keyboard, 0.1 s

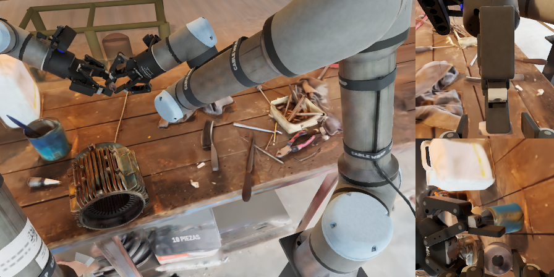R -273 468 633, -86 50 -4, 50 87 2, 34. L -279 470 634, 82 57 4, 4 0 -100, 61. Camera 715, 0 74 67, 100 0 0

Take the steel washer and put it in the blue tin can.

R> x33 L> a1 x40
